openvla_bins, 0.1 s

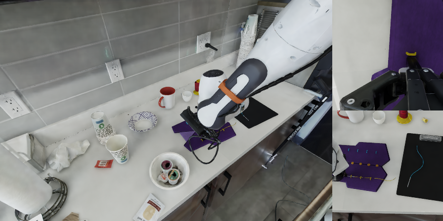R 184 130 771, 7 76 65, -47 -55 69, 1. Camera 631, -6 -76 -65

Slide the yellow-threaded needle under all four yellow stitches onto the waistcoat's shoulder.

128 128 128 128 128 128 65
